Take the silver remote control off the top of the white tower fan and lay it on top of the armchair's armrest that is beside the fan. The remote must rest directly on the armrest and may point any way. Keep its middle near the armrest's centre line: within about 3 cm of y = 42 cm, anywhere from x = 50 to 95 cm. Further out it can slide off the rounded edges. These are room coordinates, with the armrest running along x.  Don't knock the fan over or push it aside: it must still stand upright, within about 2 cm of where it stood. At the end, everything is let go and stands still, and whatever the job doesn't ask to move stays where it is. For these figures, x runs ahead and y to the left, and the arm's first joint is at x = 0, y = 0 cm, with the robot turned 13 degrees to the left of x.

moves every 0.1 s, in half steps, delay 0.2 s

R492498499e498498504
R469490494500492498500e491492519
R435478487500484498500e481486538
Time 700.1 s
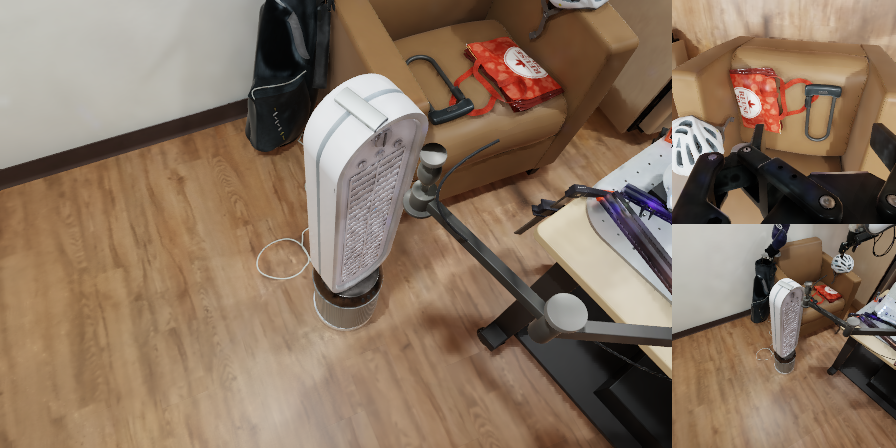C563 R616646437512596525409521463088e702558349

R390464475502474498500e465478563
R349452464502466496500e447472587
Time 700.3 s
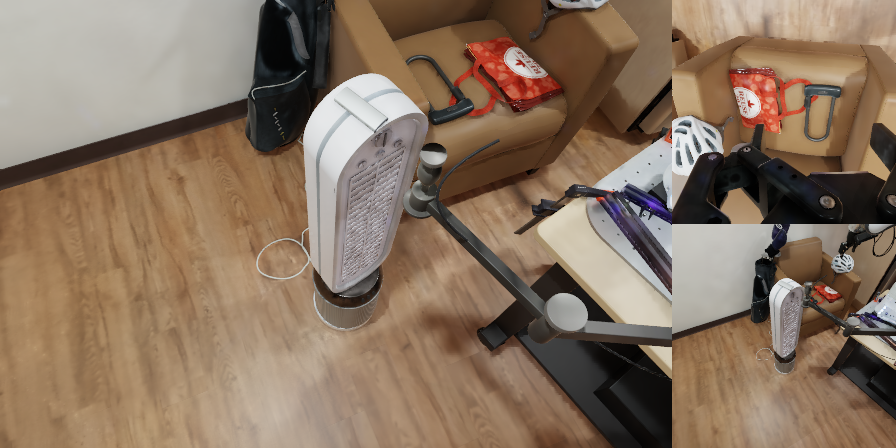C563 R614645437511596526410521461088e702558350

R313446451502460494500e422470609
R288446433499458492500e397474623
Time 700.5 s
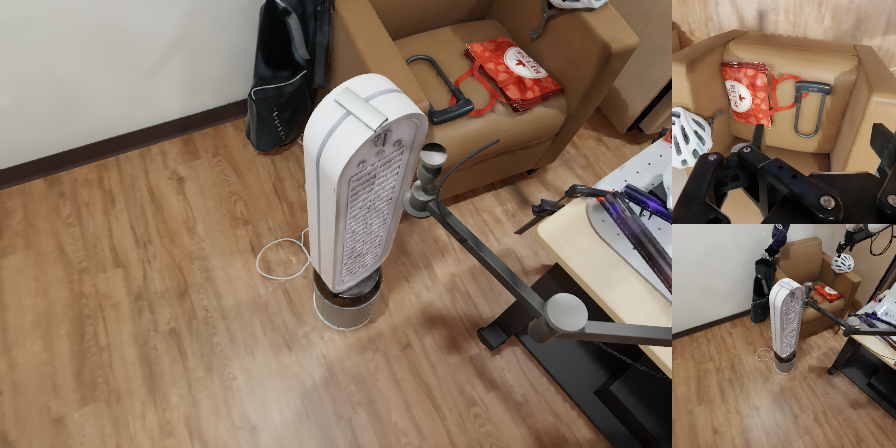C563 R605642434508596528414521454088e700556354

R268452414497456492500e372484631
R257460397498456494500e352498630
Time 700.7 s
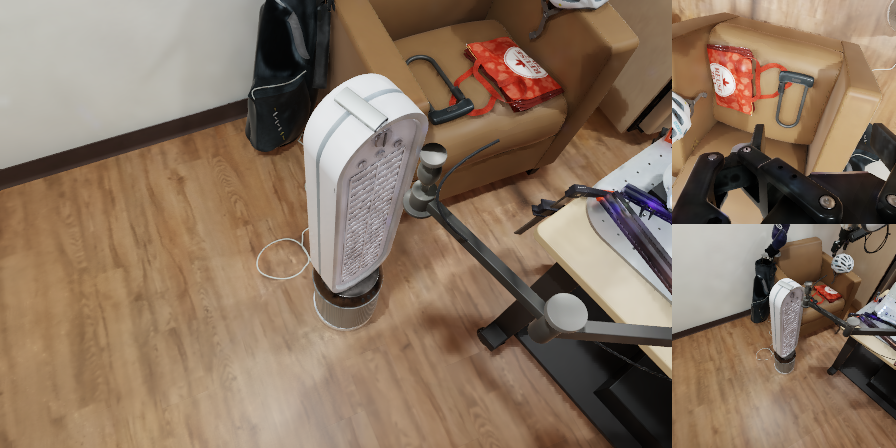C563 R591638429505595530420521444088e696555360

R254470381496458496500e333514622
R259480369496462496500e322534607
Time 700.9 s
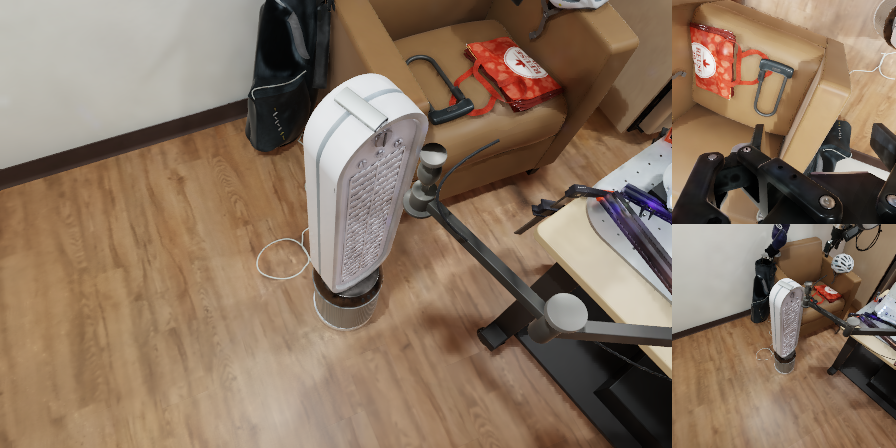C563 R575634420501595530428522435088e688554368

R272490364494464496500e314552585
R288502362494470498500e315568565
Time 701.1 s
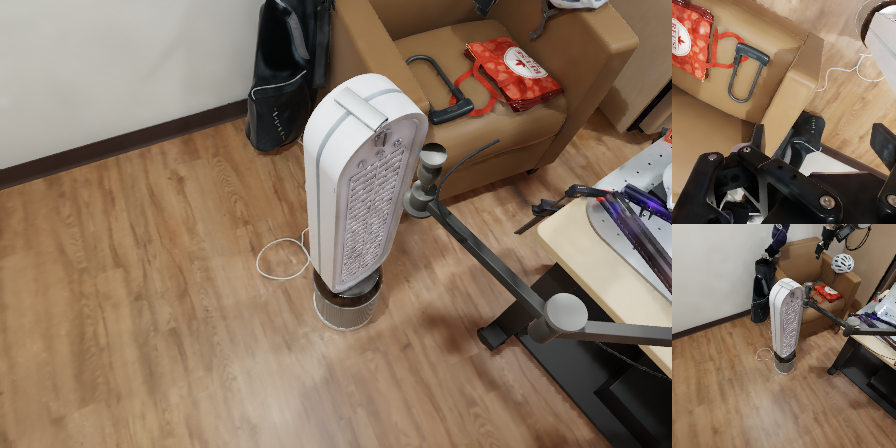C563 R558632409497596529436521426088e678554375

R309510365492474499500e323580546
R331518373492480499500e336586527
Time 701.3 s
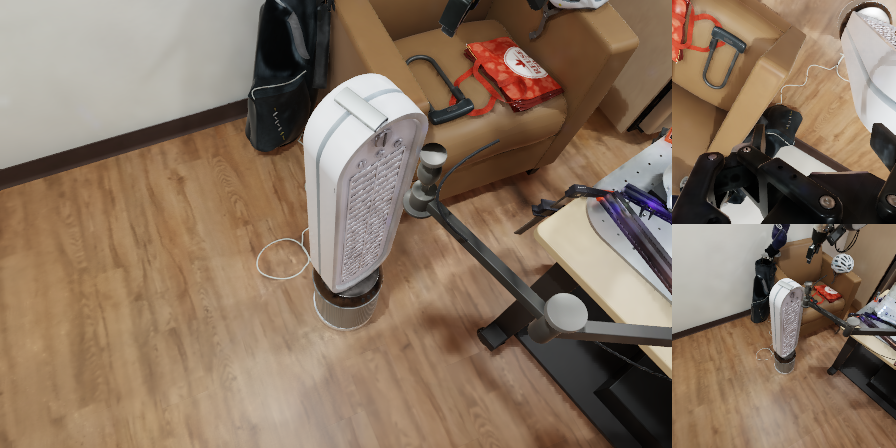C563 R542632398494596528444520420088e667558380

R358522385494484498500e354588512
R384522403494490498500e376584500
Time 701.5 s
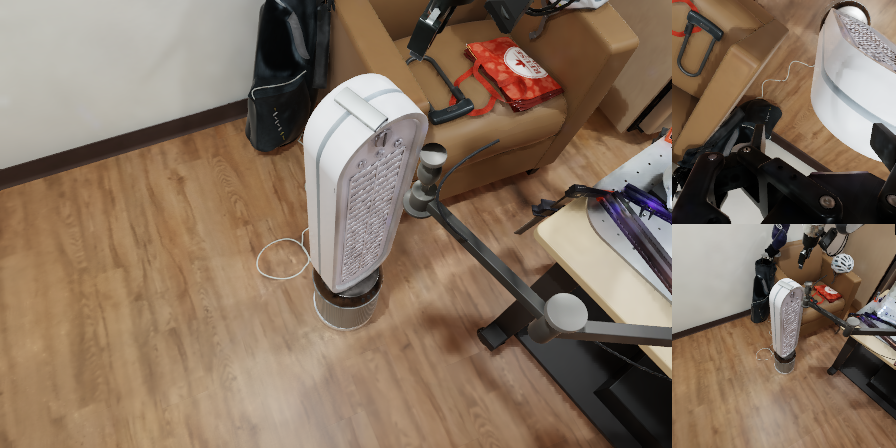C563 R530634387492596525450518416088e656562382

R410518427496494500500e403572496
R438510455e431556493
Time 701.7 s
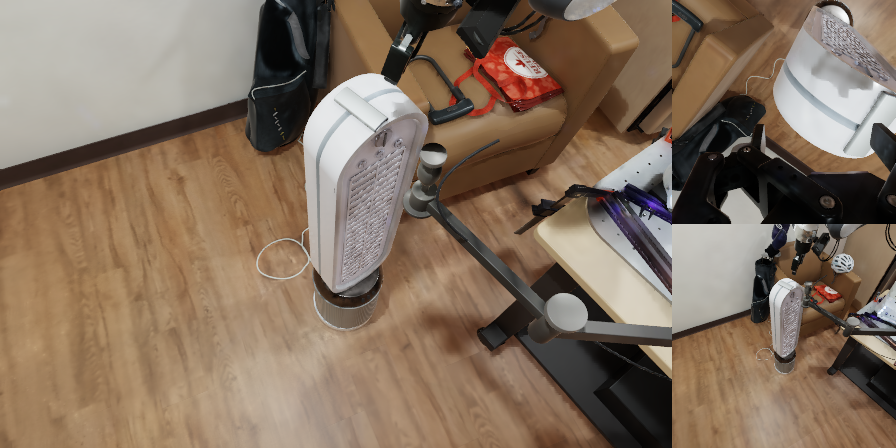C563 R522636378490597523453516413088e647567382

R462500481e456536496
R480492498
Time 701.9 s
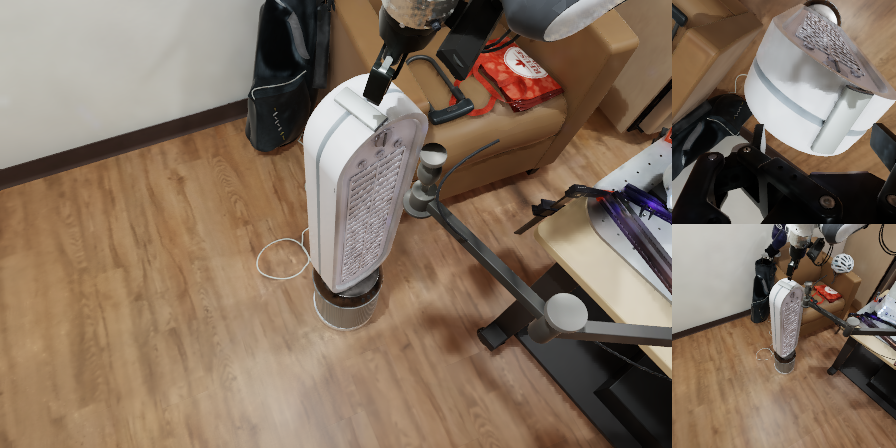C563 R516639372490597521455515412088e642571382

R490488503
R494486504
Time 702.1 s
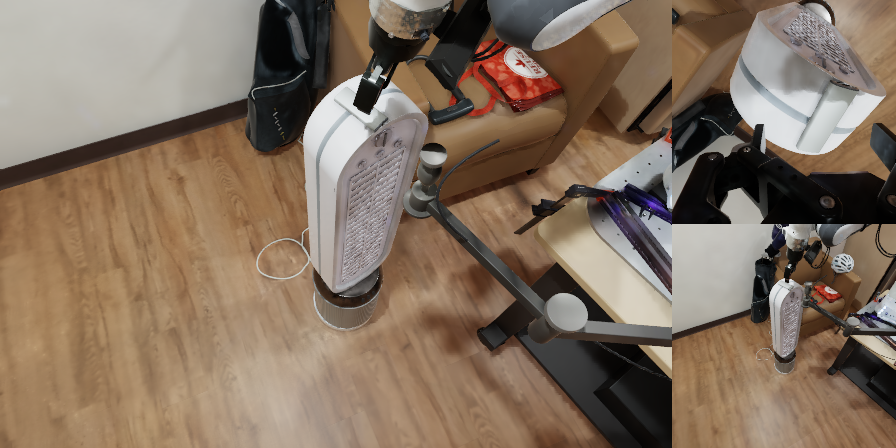C563 R515639371489597521455514412088e640573382

R496490500
R498496498
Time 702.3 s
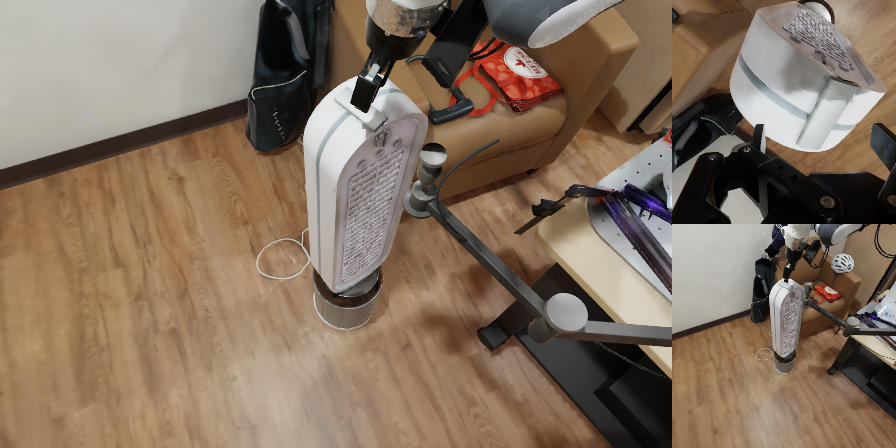C563 R514638372490597521455515412088e639574382

hold
hold
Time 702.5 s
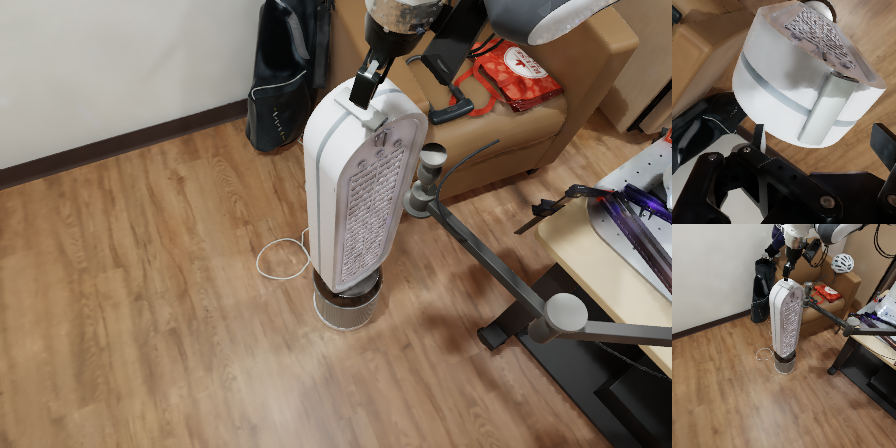C563 R514637372490597522454515412088e638574382

hold
hold
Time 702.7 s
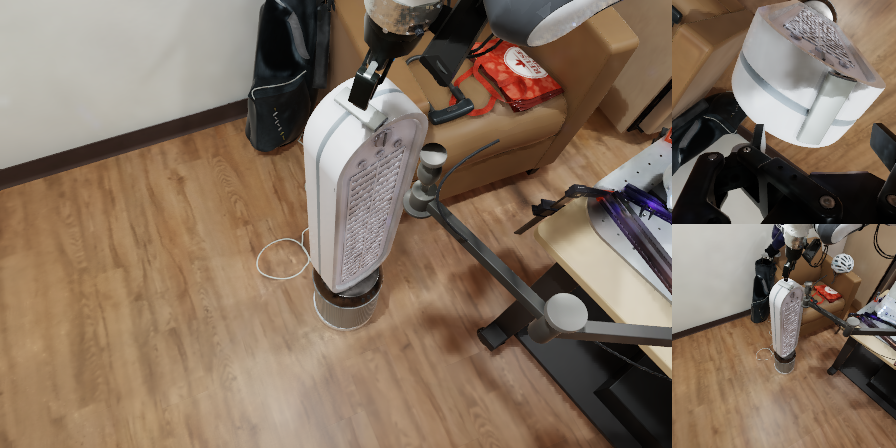C563 R514637372490597522454515413088e638574382

hold
hold
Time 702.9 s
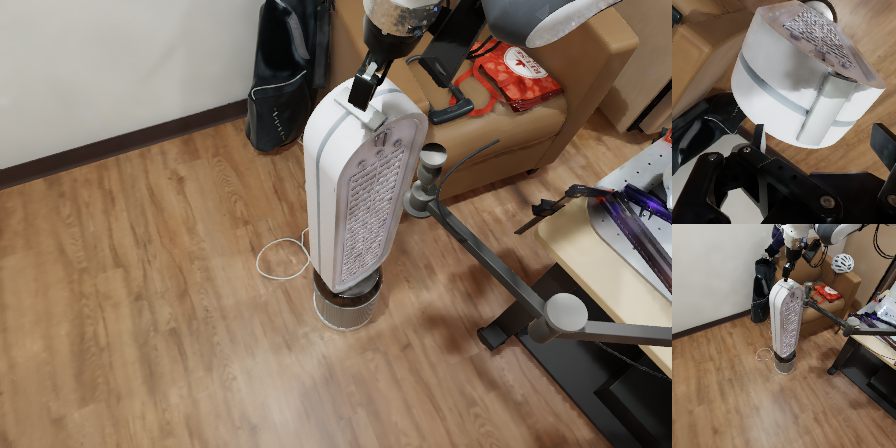C563 R514638372490597522454515413088e638575382

hold
R493524489504500506470
R486550475511502511470
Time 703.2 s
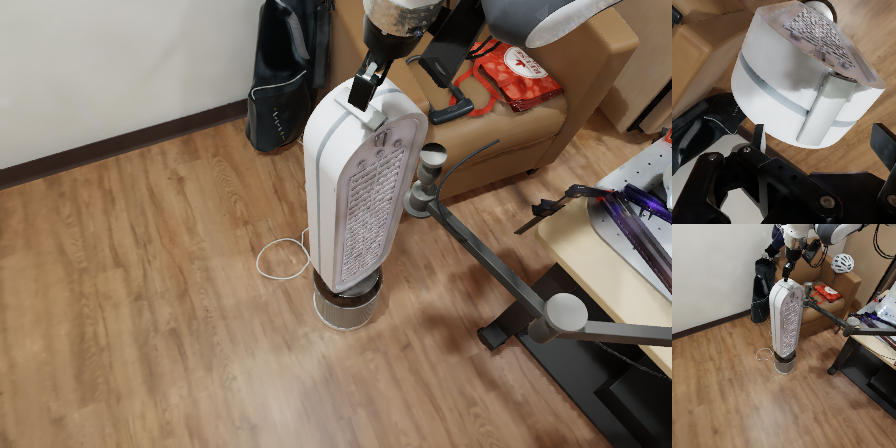C563 R514638372490597522454515413088e638575382

R486550473509500511472
R492558477507500507483
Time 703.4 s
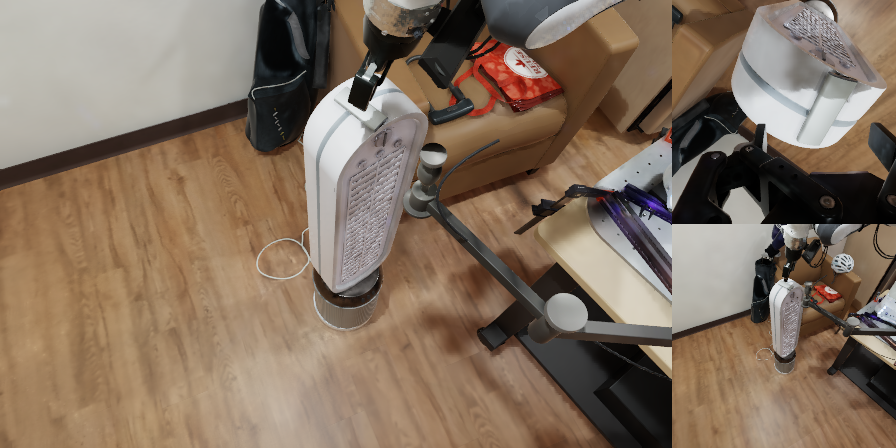C563 R513639371489596524453516413075e638575381

R497554492502498506493
R500542504
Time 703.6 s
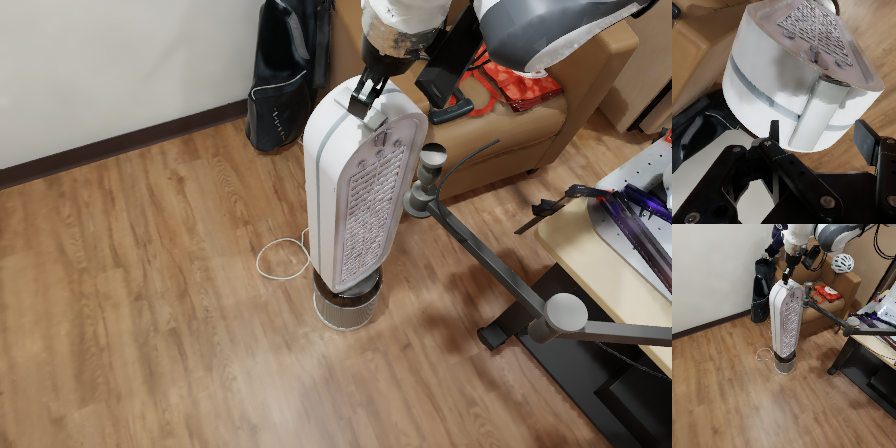C563 R512643368488596526453518414057e637575380

R501534510
R501522510500500504460
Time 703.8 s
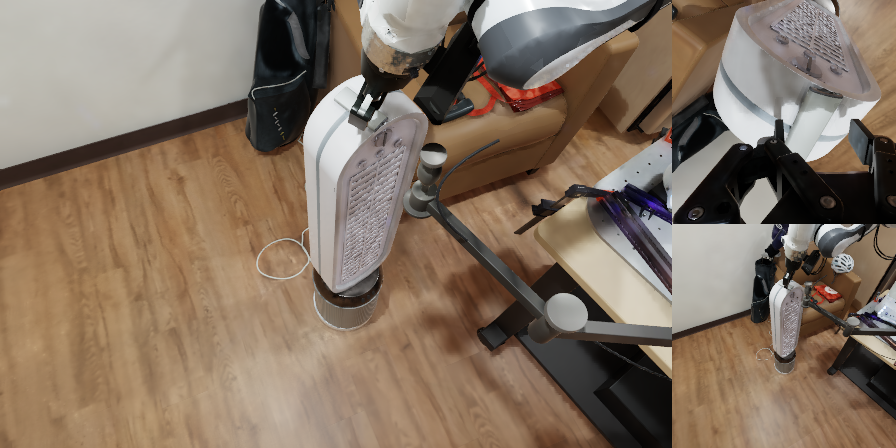C563 R512647367488596526453518414057e637575380

R501512510500500504460
R501508508500500504460
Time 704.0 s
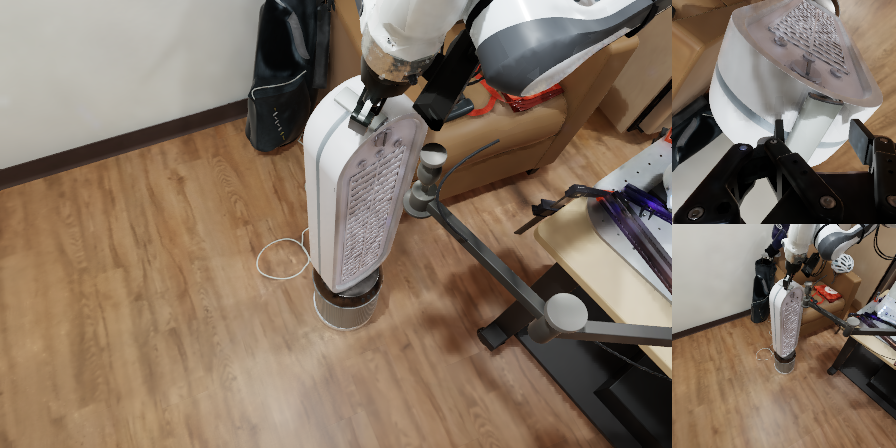C563 R512648368488596526453518414055e637576381

R499506508500500504460
R501506508500500504465
